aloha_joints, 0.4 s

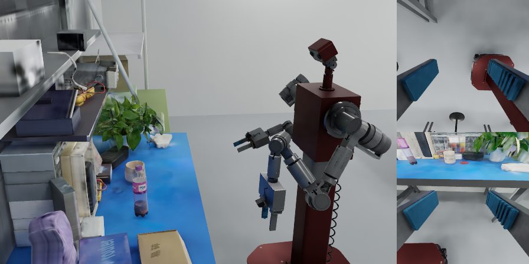R joints 47 -94 81 122 -34 -13 -154, 265 -389 99, 93 -1 -38, -1 -100 -1, 74. L joints -123 -77 111 -116 -33 137 -39, 356 388 121, 3 0 -100, 2 -100 0, 74. Torso joints 111. Base. Camera 837 1649 954, -16 -93 -34, -99 17 0
[-2.145, -1.343, 1.941, -2.026, -0.575, 2.399, -0.686, 1.00, 0.823, -1.648, 1.410, 2.130, -0.589, -0.235, -2.684, 1.00, 0.111, 0.000, 0.000, 0.000]

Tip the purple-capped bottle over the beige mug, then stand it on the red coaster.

[-2.145, -1.343, 1.941, -2.026, -0.575, 2.399, -0.686, 1.00, 0.823, -1.648, 1.410, 2.130, -0.589, -0.235, -2.684, 1.00, 0.111, 0.018, 0.006, 0.025]
